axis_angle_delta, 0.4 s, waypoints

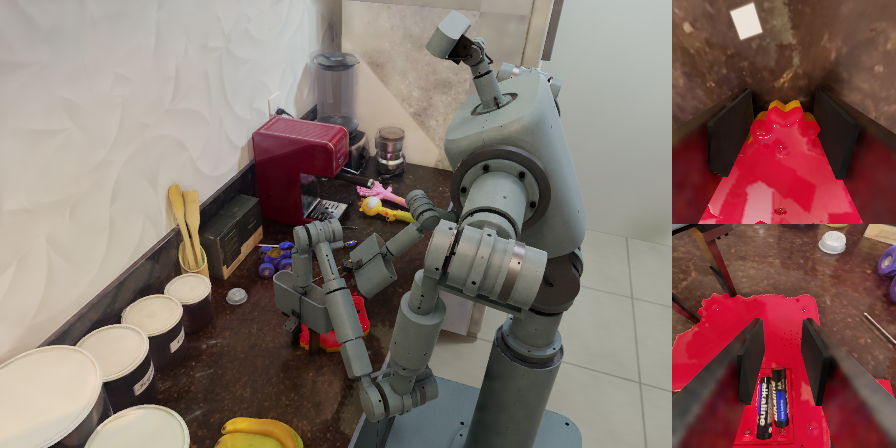R 343 100 69, 65 36 -67, 49 -87 0, 30. L 361 220 15, 0 1 -100, 96 -30 0, 48. Camera -27 995 948, 31 -77 -56, -93 -37 0

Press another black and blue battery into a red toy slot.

right position: -1.4 -0.4 -1.8; rotation: -0.52 0.72 -0.46 0.2; gripper: 3.2
left position: -0.1 -0.3 0.1; rotation: -0.94 0.35 -0.05 0.5; gripper: 0.3
